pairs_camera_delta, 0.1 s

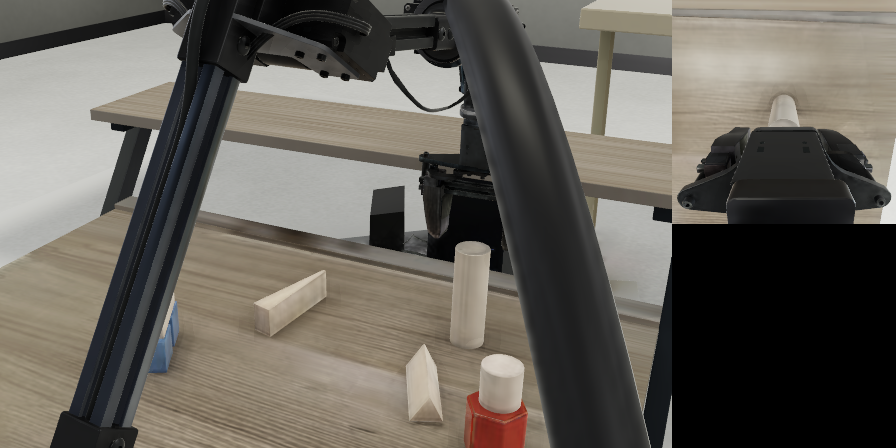R 115 1 689, 0 92 38, 90 17 -39, 51. Camera 378, 0 -92 -39

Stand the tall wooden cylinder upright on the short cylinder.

position x=-1 y=+10 z=+3 rotation rx=+0.1 ry=+0.7 rz=-0.2 grip=+1
